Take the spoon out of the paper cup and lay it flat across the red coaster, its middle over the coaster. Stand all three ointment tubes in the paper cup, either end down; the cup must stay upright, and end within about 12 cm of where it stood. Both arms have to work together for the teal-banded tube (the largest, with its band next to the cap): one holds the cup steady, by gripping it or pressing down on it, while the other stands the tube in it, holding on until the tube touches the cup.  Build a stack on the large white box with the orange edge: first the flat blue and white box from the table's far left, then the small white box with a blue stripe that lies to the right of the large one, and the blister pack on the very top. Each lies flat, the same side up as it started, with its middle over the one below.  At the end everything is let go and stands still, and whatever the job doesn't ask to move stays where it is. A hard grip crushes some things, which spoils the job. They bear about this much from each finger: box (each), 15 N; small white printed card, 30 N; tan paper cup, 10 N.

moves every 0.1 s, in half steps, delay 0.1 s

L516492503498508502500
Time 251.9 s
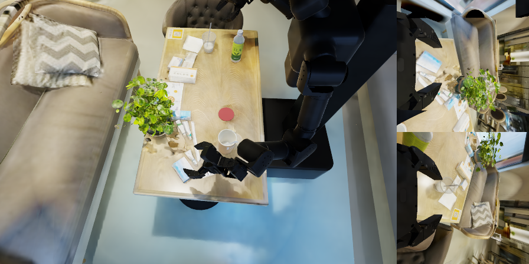C562 R525737568423559475468499595108e646718542 L483741342426559532540500592108e602727355

L532484503494516504500
L546480496491526507500
L554478493489532509500
L563484485489532509500
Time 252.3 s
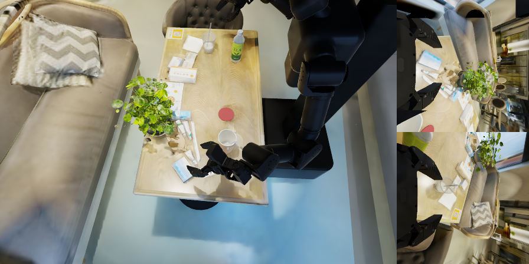C562 R525737568423559475468499595108e646718542 L490737344429557541553506585108e607725352

L567488484489534509500
L569492486489532507477
L571492490491530507477
L574496498493528507460
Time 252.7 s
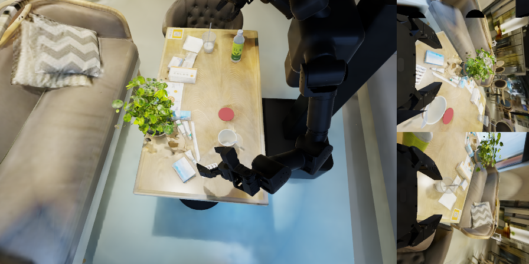C562 R525737568423559475468499595108e646718542 L503734342437556554572516568099e614722347

L574498502493524507468e550478480
L571498504494522504480e554472475
L573502508492522503471
L572504516494524502476
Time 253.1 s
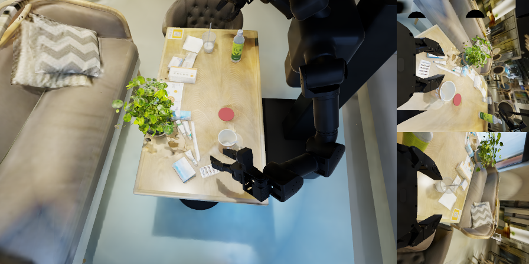C562 R525737568423559475468499595108e646718542 L518732343445556562582523553060e623718344

L570502520494522504483e549474488
L564504521494522504494e553466483
L562508521494520502500
L550506520496518502500
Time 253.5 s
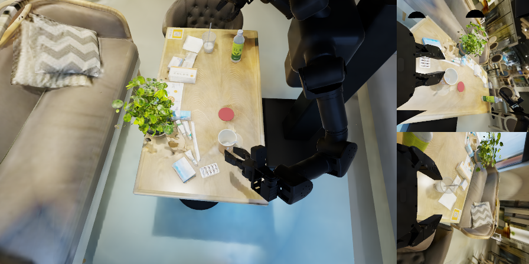C562 R525737568423559475468499595108e646718542 L532733348454556568589527538041e632714342

L538504519498514502500e531470485
L525502514498510502500e532460475
L525510512498510498500
L521508512498508500500
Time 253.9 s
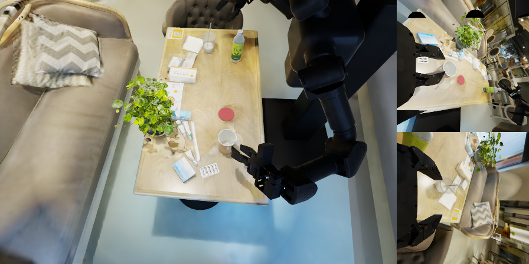C562 R525737568423559475468499595108e646718542 L538733351459557572591530529041e637709340

L515506511498506502500e517472485
L513504511500506502500e518464478
L517508509500508498500
L515508509500506498500
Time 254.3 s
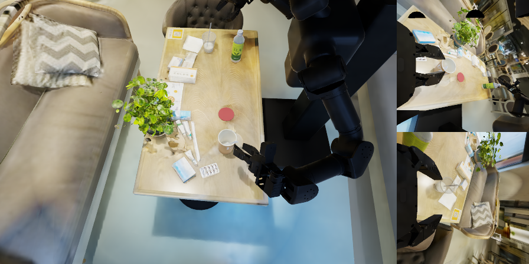C562 R525737568423559475468499595108e646718542 L541734353462556573592531524041e640704337

L513504509498506500500
L509502509e509474485
L504502506e509474485
L506504501
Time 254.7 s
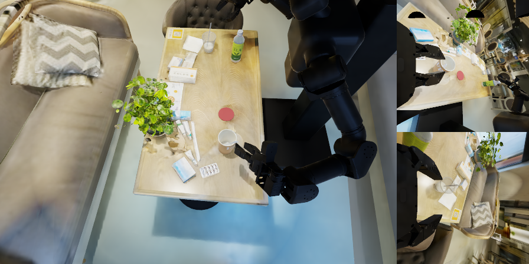C562 R525737568423559475468499595108e646718542 L543734355463557574592532521041e641702336

hold
hold
hold
L493508511
L486516519
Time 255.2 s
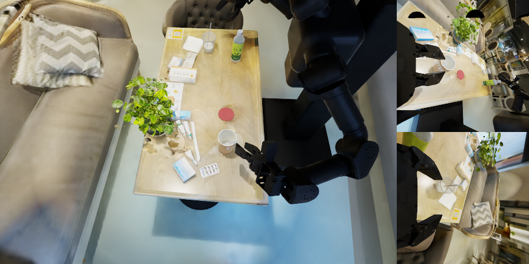C562 R525737568423559475468499595108e646718542 L543735355464557574593531521041e641701335

L482522528
L481522532
L484520529
L488514523
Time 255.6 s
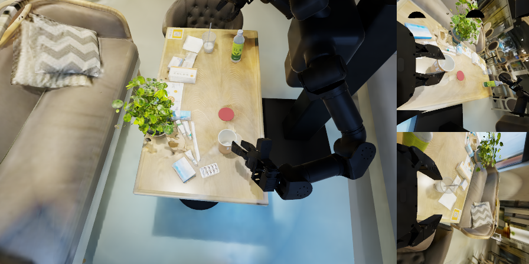C562 R525737568423559475468499595108e646718542 L540739360464557574593531521041e640702336

L493508515
L495504508
L496502502500500500494
L498500500500500500494
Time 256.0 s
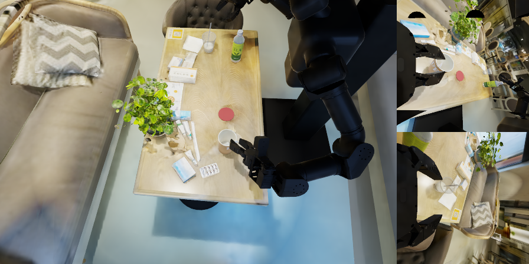C562 R525737568423559475468499595108e646718542 L539741363464557574593531521040e639703336

L498500500500500500488
L498500500500500500488
L498500498500500500488
L498500498500500500488
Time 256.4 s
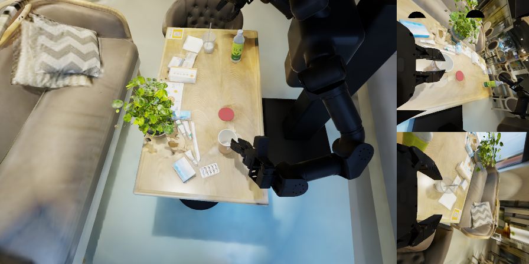C562 R525737568423559475468499595108e646718542 L539741363464557574593531521027e639703336

L500500500500500500488
L500500500500500500488
L500500500500500500490
L500500500500500500491
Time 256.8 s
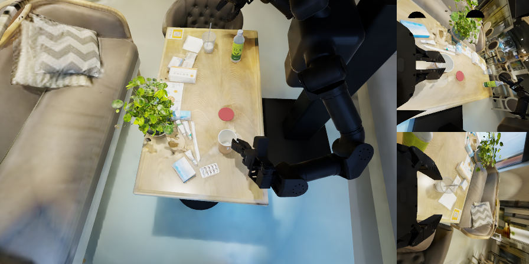C562 R525737568423559475468499595108e646718542 L538741363464557574593531521017e639703336

L500500500500500500494
L500500500500500500494
L504468500498504502504
L506438498498506502500
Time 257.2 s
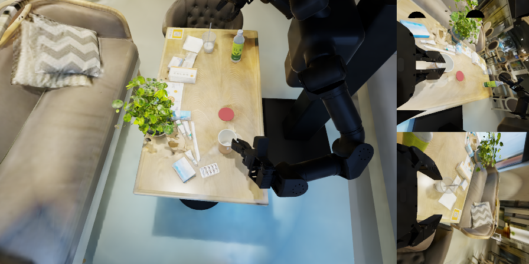C562 R525737568423559475468499595108e646718542 L539740363464557574593531521017e639703335

L508408495494510502500
L509396493494512502500
L507392493494512504500
L507398493494512502500e491454469
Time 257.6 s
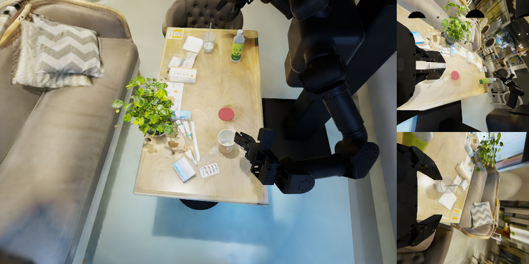C562 R525737568423559475468499595108e646718542 L540721362469557576593533514017e638698332

L508422495494510502500e494454472
L508448495494506501500
L506478498
L502492500
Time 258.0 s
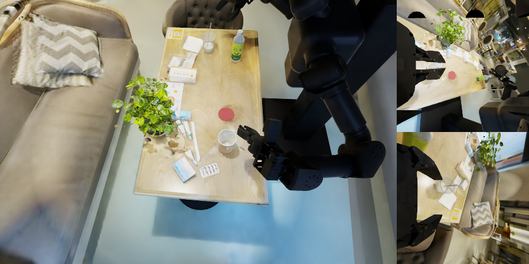C562 R525737568423559475468499595108e646718542 L541707361472559576593535508017e636691327

hold
hold
L495500512494504504500
L488498527491506509500
L478500544483512517500
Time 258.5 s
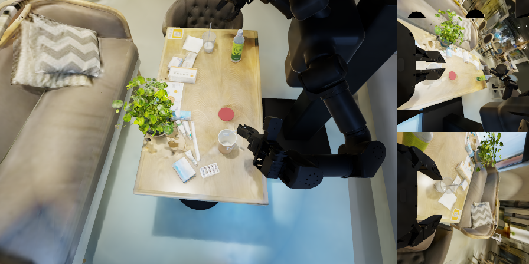C562 R525737568423559475468499595108e646718542 L540706363472560574593537506017e636691327

L474506552478518524500e481486486
L473512560478520524500e475486484
L475520562482520522500
L475524562484520521500
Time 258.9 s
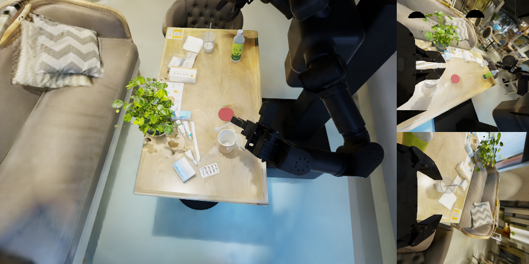C562 R525737568423559475468499595108e646718542 L534708373470566568586551489017e631689324

L477526562484520521500
L481532562486520521500
L483536560486522519500
L489542557486522519500
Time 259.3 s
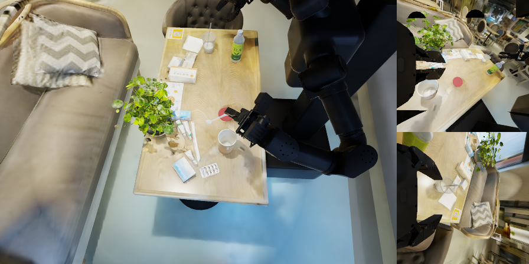C562 R525737568423559475468499595108e646718542 L529714385468569565574561472017e625687322

L491544555488524521500
L498550550488526521500
L500554546488524521500
L508556542490524523500
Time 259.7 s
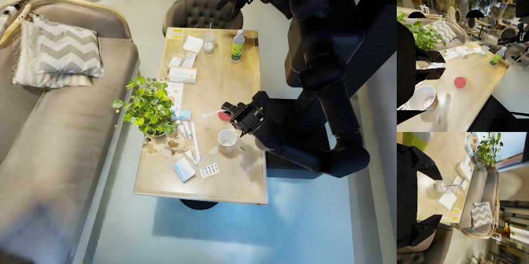C562 R525737568423559475468499595108e646718542 L527724396467570563557568454017e618685320

L513558539490526523500
L519560533492528523500
L522560528492528523500
L528564522494526523500e505524508
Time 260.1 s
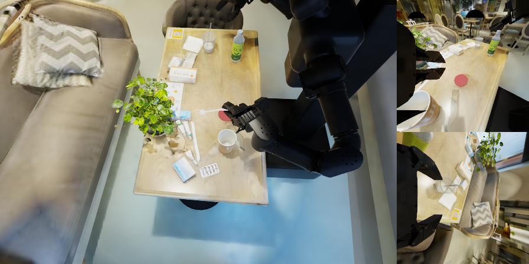C562 R525737568423559475468499595108e646718542 L529736403467569565534573440017e615684319

L532562521494526523500e511530513
L534560517496526524500
L535556515496528526500
L537554511498526524500
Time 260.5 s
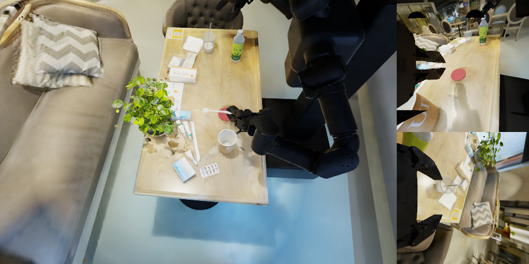C562 R525737568423559475468499595108e646718542 L536749407467566568507573432017e618689322

L537550511498526526500
L535546511500526528500
L537542511502526526500
L533538507500526526500
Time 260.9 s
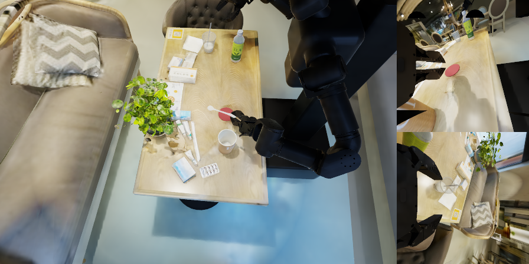C562 R525737568423559475468499595108e646718542 L542760408468560573478571433017e625696326

L531532507500526528500
L523528508504524528500
L521528506504524526500
L512518503501512514500
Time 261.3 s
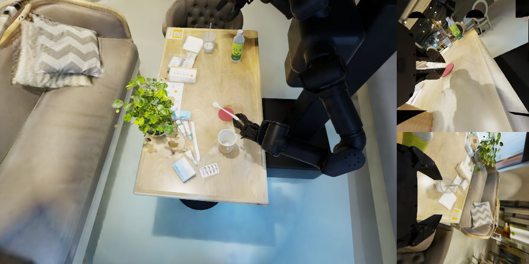C562 R525737568423559475468499595108e646718542 L547766409470553580451563440017e631697328

L510518501
L502518500
L502522500
L500514500
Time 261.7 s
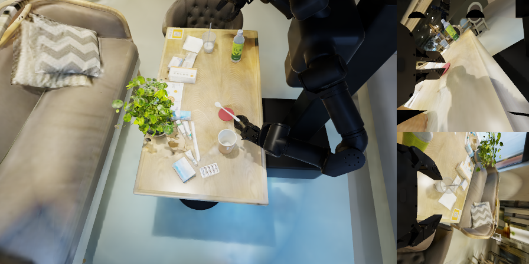C562 R525737568423559475468499595108e646718542 L548770409471552581447562442017e633697329

L498510500
L498512500
L498514500
L498514500
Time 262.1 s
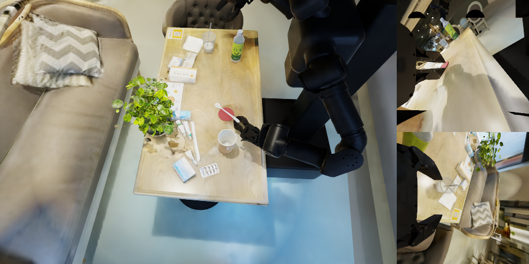C562 R525737568423559475468499595108e646718542 L549772409471552581447562442017e632698329

L498508498502500502514
L498504498502500502509
L500504498500500500506
hold
